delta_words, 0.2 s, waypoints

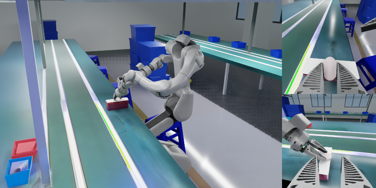R -115 650 1999, -78 47 -41, -47 0 88, 73. L -193 737 1924, -32 68 67, 90 0 43, 43. Camera 832, 0 34 94, 100 0 0

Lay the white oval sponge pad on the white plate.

R left 1 up 1 tipaway 0 open 1 L left 1 down 1 away 2 tipaway 0 open 26
